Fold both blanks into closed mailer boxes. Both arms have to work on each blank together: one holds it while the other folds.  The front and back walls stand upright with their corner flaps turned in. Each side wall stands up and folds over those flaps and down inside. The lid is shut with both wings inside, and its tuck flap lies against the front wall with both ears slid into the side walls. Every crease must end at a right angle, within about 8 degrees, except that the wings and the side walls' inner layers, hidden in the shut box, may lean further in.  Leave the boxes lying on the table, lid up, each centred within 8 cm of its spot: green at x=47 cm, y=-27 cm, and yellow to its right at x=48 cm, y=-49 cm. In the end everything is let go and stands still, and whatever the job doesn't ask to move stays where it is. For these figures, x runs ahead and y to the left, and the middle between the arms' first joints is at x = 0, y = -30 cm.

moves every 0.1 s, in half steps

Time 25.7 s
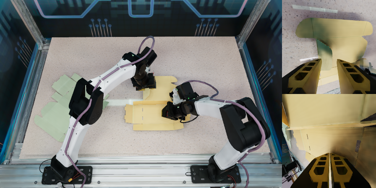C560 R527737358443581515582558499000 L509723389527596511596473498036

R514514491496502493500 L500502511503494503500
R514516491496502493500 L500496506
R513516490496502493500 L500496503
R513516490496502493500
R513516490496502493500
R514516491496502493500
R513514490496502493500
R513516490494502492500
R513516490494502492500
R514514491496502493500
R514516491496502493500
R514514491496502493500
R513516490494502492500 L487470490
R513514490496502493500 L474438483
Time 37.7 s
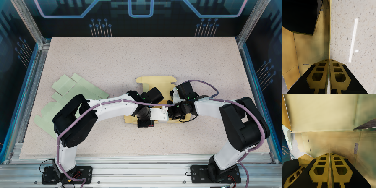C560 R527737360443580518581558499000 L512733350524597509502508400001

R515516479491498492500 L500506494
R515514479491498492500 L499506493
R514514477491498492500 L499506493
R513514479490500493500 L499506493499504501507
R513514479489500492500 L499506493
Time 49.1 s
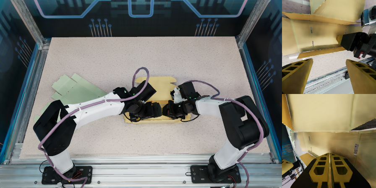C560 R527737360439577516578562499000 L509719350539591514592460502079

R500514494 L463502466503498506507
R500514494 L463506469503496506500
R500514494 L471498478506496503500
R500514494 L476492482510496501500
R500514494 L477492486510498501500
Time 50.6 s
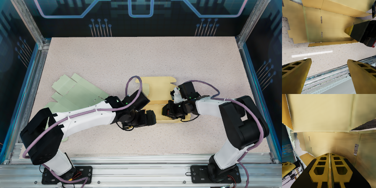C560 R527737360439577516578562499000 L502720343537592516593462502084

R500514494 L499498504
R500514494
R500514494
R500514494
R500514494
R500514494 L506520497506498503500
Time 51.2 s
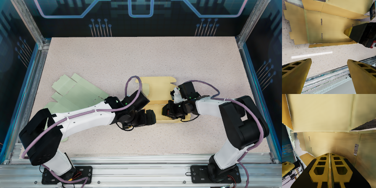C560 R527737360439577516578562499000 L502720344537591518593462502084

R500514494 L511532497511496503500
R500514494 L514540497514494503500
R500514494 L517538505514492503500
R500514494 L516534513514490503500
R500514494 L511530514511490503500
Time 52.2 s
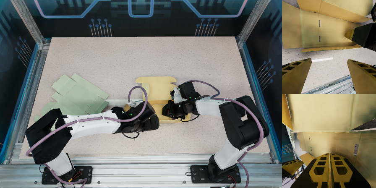C560 R527737360439577516578562499000 L505727345534588533593463502084

R500514494 L500524511504496507500
R500514494 L499520507503498506500
R500514494 L499518504
R500514494 L497520503
R500514494 L497520503497500506500
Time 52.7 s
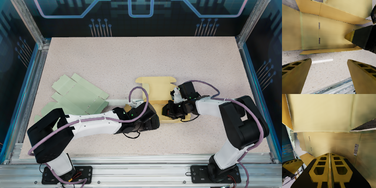C560 R527737360439577516578562499000 L506728345533588535593464502084

R500514494 L497518500
R500514494 L497510500
R500514494
R500514494
R500514494
R500514494
R500514494
R500514494
R500514494 L500500514
R500514494 L500500528
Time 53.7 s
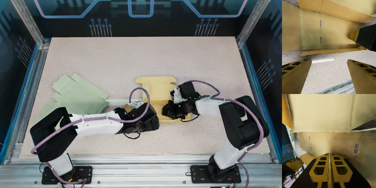C560 R527737360439577516578562499000 L505730346531589534594466502084

R500514494 L500498542496502499500
R500514494 L506490554493504493500
R500514494 L513480552484510487495
R500514494 L517480539477516486495
R500514494 L517484525476518488494
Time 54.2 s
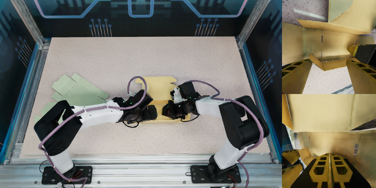C560 R527737360439577516578562499000 L504729357534589530593463505079

R500514494 L516492510472520492495
R500514494 L516496498470520493500
R500514494 L517496497470520493500
R500514494 L514496497472518495500
R500514494 L514496494479516496500
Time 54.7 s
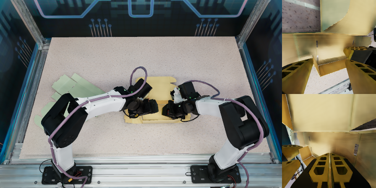C560 R527737360439577516578562499000 L507729360538591517592460504075

R500514494 L514494494484512496500
R500514494 L510494490489510497500
R500514494 L506492491490508499500
R500514494 L504492493491506497500
R500514494 L503492494491506497500
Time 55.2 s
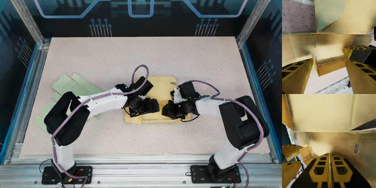C560 R527737360439577516578562499000 L508729360539591513592460503075

R500514494 L503494494491504497500
R500514494 L504494496493504499500
R500514494 L503494497494504497500
R500514494 L501498496
R500514494
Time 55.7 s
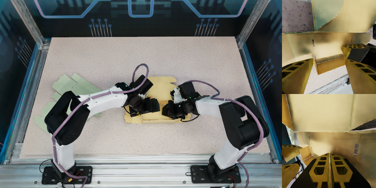C560 R527737360439577516578562499000 L509728360540591509591459502075

R500514494
R500514494
R500514494
R500514494
R500514494
R500514494
R500514494 L501500501
R500514494 L503500500
R500514494
R500514494
R500514494 L483480511
R500514494 L463460520
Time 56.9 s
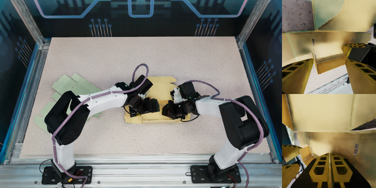C560 R527737360439577516578562499000 L508728360540591508591460502075

R500514494 L442452536501500493495
R500514494 L430448546503500486495
R500514494 L437446539504502482494
R500514494 L441458535503506477494
R500514494 L444478529500510477494
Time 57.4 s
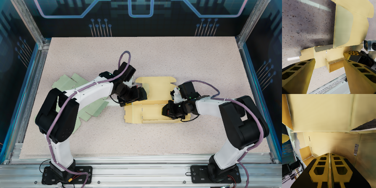C560 R527737360439577516578562499000 L496723371545589511589454506067

R500514494 L451492522497512480494
R500514494 L459496533497512480494
R500514494 L474500538496514479494
R500514494 L488504530494512483494
R500514494 L509510528497510489494
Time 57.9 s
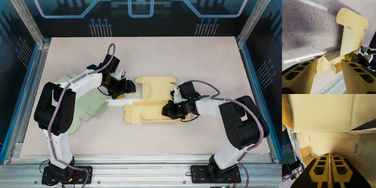C560 R527737360439577516578562499000 L486724382554584508584445506055

R500514494 L527512518500510492494
R500514494 L530508512500508492494
R500514494 L527516504500506494494
R500514494 L527516501503506494494
R500514494 L531514503504504493494
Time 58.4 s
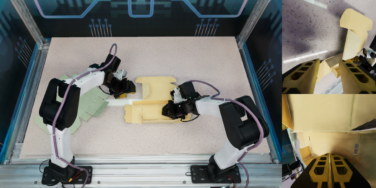C560 R527737360439577516578562499000 L488728384555583505583445506044

R500514494 L533514501504504493494
R500514494 L531514500504504493494
R500514494 L527516498503502494494
R500514494 L524516493501502496494
R500514494 L523518488500502494494
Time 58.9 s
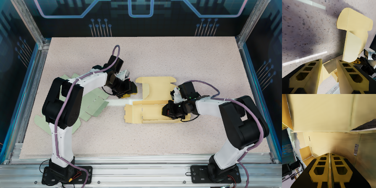C560 R527737360439577516578562499000 L491730385556583506583444503033

R500514494 L520518486499502496494
R500514494 L515518484499500496494
R500514494 L513516484497500497494
R500514494 L513514484497500497494
R500514494 L513510487497500497494
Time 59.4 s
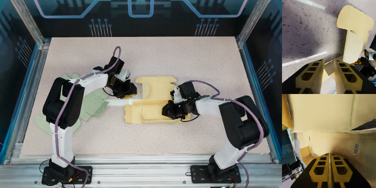C560 R527737360439577516578562499000 L491731384556582506582443503022

R500514494 L513510487497500497494
R500514494 L513510487497502497494
R501514493 L510508487499502499494
R501514493 L507506493500502497494
R500514494 L503502497500500497495
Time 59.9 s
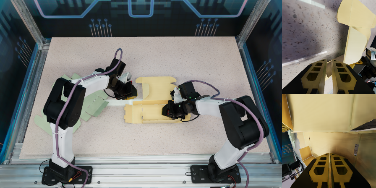C560 R527737360439577516578562499000 L493733383557582505582443502011

R500514494 L501498501500500497495
R500514494 L501496501500500500495
R500514494 L500498500500500500495
R500514494
R500514494
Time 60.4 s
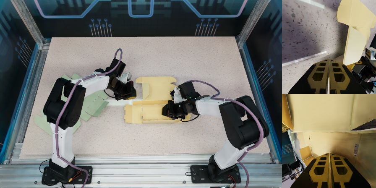C560 R527737360439577516578562499000 L493733383557582505582442503000

R500514494
R500514494 L503498489
R500514494 L505496474
R500514494 L507494467
R500514494 L507484467
R500514494 L508468469508500497500
R501514493 L508460472513498496500
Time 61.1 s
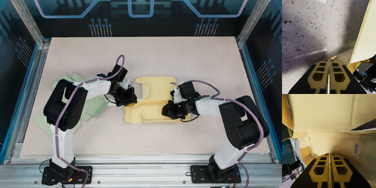C560 R527737360439577516578562499000 L494736375556583500583444505000

R500514494 L507460476511498497500
R500514494 L510466482511498497500
R500514494 L510472487510496498500
R500514494 L507476487511496500500
R500514494 L506474494511496500500
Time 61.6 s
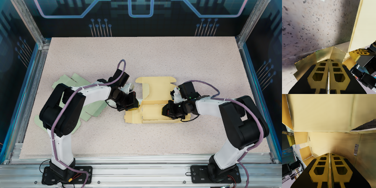C560 R527737360439577516578562499000 L496735369557582500582443504000

R501514493 L504474501513496501500
R500514494 L504474504513496501500
R500514494 L504476501513496501500
R500512494 L506476500513496501500
R500514494 L506476503513496501500
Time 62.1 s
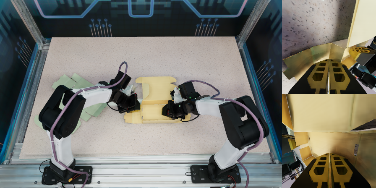C560 R527737360439577516578562499000 L498735366558582500582442504000

R500514494 L503476508513496501500
R501512496 L499476510513496501500
R501514496 L497476511513496501500
R500514494 L494476511513496501500
R501514496 L496476513513496501500
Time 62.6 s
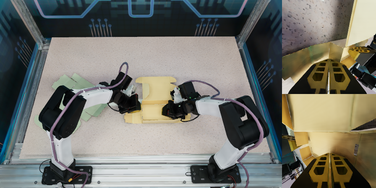C560 R527737360439577516578562499000 L498735365558582500582442505000

R500512494 L496476513513498501500
R500514494 L497478511510498501500
R501512496 L499488507507498501500
R501512496
R500512494
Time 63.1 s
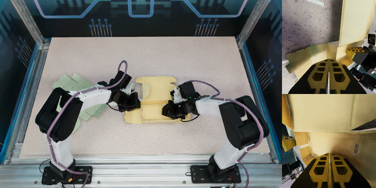C560 R527737360439577516578562499000 L498731367557582506582443502000

R500514494
R500514494
R500512494
R500514494
R501514496
R501514496 L503500500
R500514494 L504500499
R500514494 L504500499
R500514494
R500514494 L482482493501500501510
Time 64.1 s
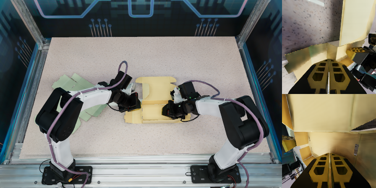C560 R527737360439577516578562499000 L498732367557582506582443503001

R500512494 L460464483503498503510
R500514494 L445444477503498503530
R500514494 L435434472504498504523
R501512496 L436460482500498506535
R501514496 L440492484494500509523
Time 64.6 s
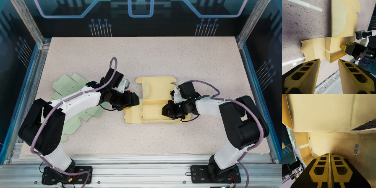C560 R527737360439577516578562499000 L492719364559580512580440500048

R501512496 L450516485490500510512
R500514494 L457522483489502509500
R500512494 L463514486492502506500
R500512494 L466506489493504504500
R501514496 L467502490494504503500
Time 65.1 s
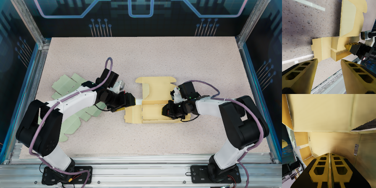C560 R527737360439577516578562499000 L486721364556582511582443502054

R500512494 L473502488494504503500
R501512496 L480502486494504500500
R501514496 L487504485493504501500
R500514494 L487504487493504501500
R500514494 L489504489493502501500
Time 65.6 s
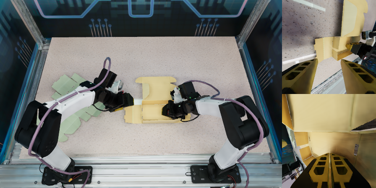C560 R527737360439577516578562499000 L485721364556582512583444502054

R501512496 L489502489494502500500
R500514494 L491502489494502500500
R500514494 L494500492
R501514496 L499500493
R500514494 L501500496
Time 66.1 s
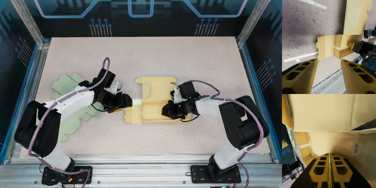C560 R527737360438577516578562499000 L483721362555583509583444502054

R500514494
R501514496
R500514494
R500512494
R501514496 L501528501
R500512494 L501554501
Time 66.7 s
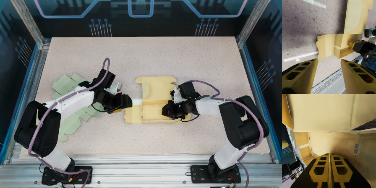C560 R527737360438577516578562499000 L483723361555583508583444503054

R500512494 L501564504
R500514494 L507562513503498497496
R500514494 L510556518506498497500
R501514496 L510540521506498497500
R501514496 L513532521506498497494
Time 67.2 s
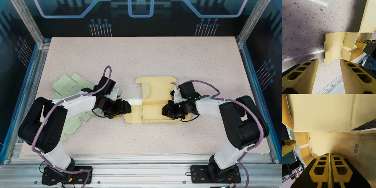C560 R527737360438577516578562499000 L482732360555583507583445503051

R500514494 L516526521506498497495
R500512494 L519528515503498497494
R501512496 L523528511501498499494
R501512496 L524528510500498500494
R500514494 L526526508500498500494
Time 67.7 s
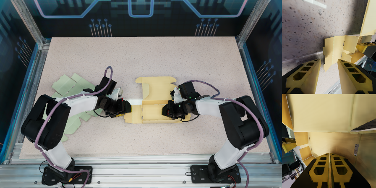C560 R527737360438577516578562499000 L483734362556582509583444503039

R500512494 L527518507500498500504
R501514496 L527508507501498501505
R501514496 L521506510
R500512494 L519506513
R500512494 L514506517
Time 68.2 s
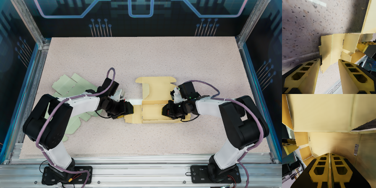C560 R527737360438577516578562499000 L486735360556582507583444503042

R500514494 L514506517
R501512496 L514506517
R500514494 L514506517
R500514494 L511504517
R501512496 L507500518
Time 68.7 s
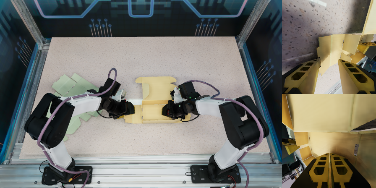C560 R527737360438577516578562499000 L487735361556583507583444503042

R500514494 L503500514
R500512494 L503500508
R501514496
R501514496
R500514494
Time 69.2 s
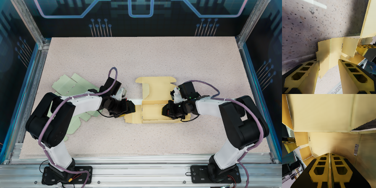C560 R527737360438577516578562499000 L487735363555583509583444503042

R500514494
R501514496
R501512496 L499494499499500499495
R501512496 L499490499499500499495
R500514494 L499488499499500499494
R500514494 L500486497499500499494
R501514496 L500490494497500500494
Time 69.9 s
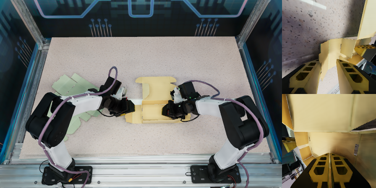C560 R527737360438577516578562499000 L488735363556582510583444503034

R500514494 L501494493497500500494
R500514494 L500506492497500500494
R501514496 L501518490497502500494
R500514494 L500516492497500500494
R500514494 L497516492497500500494
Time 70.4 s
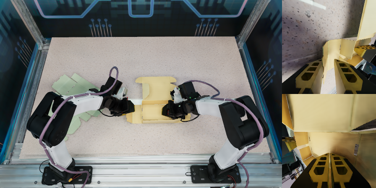C560 R527737360438577516578562499000 L489735364556582510582443502022

R500514494 L496510490497500500494
R500514494 L494510489496500501494
R500514494 L494510489496500501494
R500514494 L494510489496500501494
R503514494 L494510489496500501495
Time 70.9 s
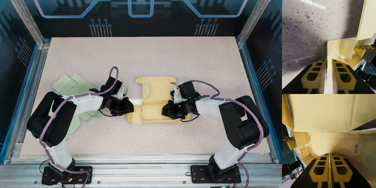C560 R527737360438577516578562499000 L489735364556582511582443502012

R501514496 L494510489496500501495
R500514494 L494510489496500501495
R500512494 L496506493497500500495
R501512496 L500502494
R501512496 L500500494
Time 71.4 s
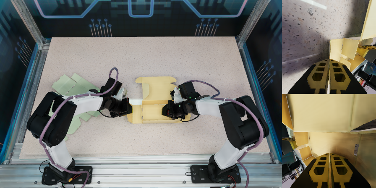C560 R527737360438577516578562499000 L488736363555583510583444503001

R500514494 L500502494
R501512496 L500500494
R501514496 L501486496497502506500
R501512496 L501472496497502511500
R501512496 L510458496496502527500
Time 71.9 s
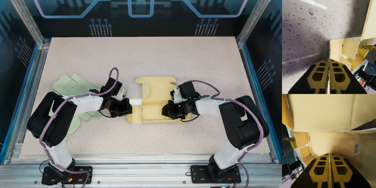C560 R527737360438577516578563499000 L488736363555583510583445503001

R501514496 L518442498498502540500
R501514496 L527440495496500550500
R503514494 L528448494498498554500
R503514494 L514474494496496561500
R503514494 L496488493496496561500
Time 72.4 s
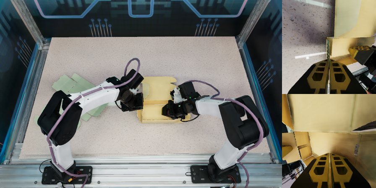C560 R527737360438577516578563499000 L499726364533594509594467501001

R503514494 L483492495496496555500
R503514494 L477492495498496551500
R503512494 L476492496498496551500
R503514494 L480490495498496548500
R503514494 L477490495499496541500
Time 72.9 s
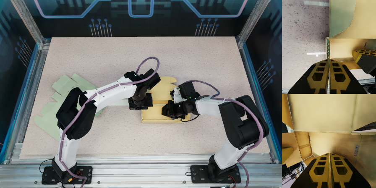C560 R527737360438577516578563499000 L502725364510599509600490501001

R503514494 L479488496499496544500
R503514494 L482486496498496548500
R503514494 L482488496499496541500
R503514494 L479488496499496527500
R503514494 L479484496500496514500
